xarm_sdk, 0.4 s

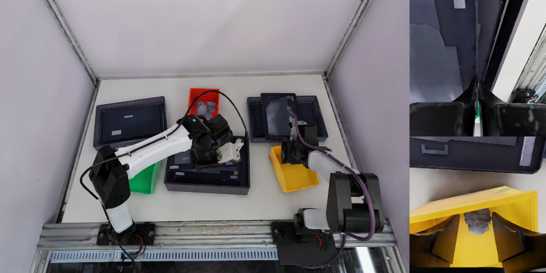R 283 -314 23, 55 1 -84, 2 -100 0, 52. L 198 41 132, 0 -15 -99, -100 -6 1, 2. Camera -174 -1 953, 52 3 -85, -1 -100 -3
right.set_servo_cartesian([283.1, -313.5, 23.3, 179.8, -33.1, 1.0])
right.set_gripper_position(512)
left.set_servo_cartesian([198.4, 41.4, 132.4, 179.2, -8.7, -86.4])
left.set_gripper_position(24)

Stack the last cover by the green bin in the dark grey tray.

right.set_servo_cartesian([283.2, -313.5, 23.3, 179.8, -33.1, 1.0])
right.set_gripper_position(523)
left.set_servo_cartesian([175.9, 28.9, 107.1, 179.4, -10.5, -95.6])
left.set_gripper_position(0)
